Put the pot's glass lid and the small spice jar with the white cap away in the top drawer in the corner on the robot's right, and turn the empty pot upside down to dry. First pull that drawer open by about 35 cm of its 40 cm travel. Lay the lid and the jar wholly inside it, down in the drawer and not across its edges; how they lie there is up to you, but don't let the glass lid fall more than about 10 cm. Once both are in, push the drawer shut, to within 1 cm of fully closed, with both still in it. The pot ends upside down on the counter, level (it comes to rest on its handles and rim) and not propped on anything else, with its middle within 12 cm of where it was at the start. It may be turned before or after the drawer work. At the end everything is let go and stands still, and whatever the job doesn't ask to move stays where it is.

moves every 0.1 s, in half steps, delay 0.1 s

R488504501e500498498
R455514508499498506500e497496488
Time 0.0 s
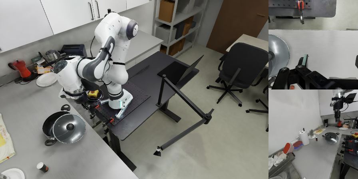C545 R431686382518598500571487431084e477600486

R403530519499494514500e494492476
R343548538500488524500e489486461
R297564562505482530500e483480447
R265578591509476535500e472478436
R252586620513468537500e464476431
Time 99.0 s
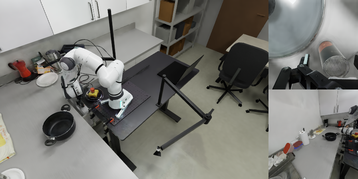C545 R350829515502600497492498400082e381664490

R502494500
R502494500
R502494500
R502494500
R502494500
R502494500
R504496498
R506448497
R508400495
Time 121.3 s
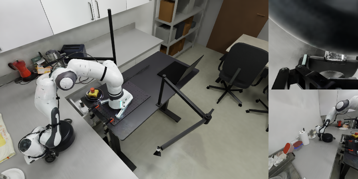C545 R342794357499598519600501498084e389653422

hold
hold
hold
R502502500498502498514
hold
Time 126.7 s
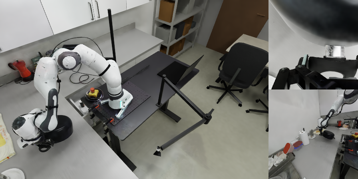C545 R342764362501600507600499501084e396628435

R497582492510508501490
R499592492510508501490
R499594492510508501490
R500580496510508501490
R500578496508506501490
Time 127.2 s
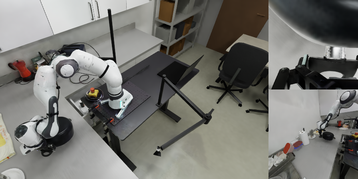C545 R342777360501599511600499501084e392637430

R500572498506506503490
R500564500506508503490
R500558502506508503490
R502552502504506504490
R502546502504506504490
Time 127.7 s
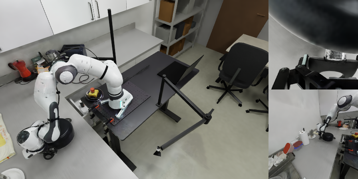C545 R342786359502599513600498500084e390644426

R502544502502506504490
R502540504502506504490
R502540504502506504490
R504540504504506504490
R504536504504506504490
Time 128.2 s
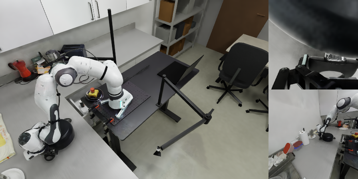C545 R342790359502599512600498500084e389648425

R504530504504506504490
R505524506504506504490
R505520506502506504490
R505518506502506504490
R507518505502506504490
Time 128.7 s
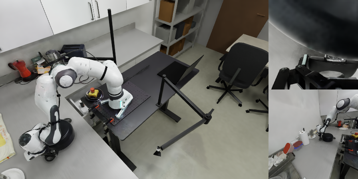C545 R341792359502599513600498500084e389649424

R507518505502506502490
R506514503
R506508501
hold
hold
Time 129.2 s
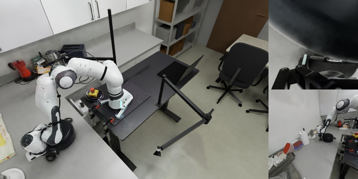C545 R342795360501599514600500498084e389651424

R500496498
R500496498
R502496498
R502496498
R502496498
R502496498
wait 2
R502496500500500500514
hold
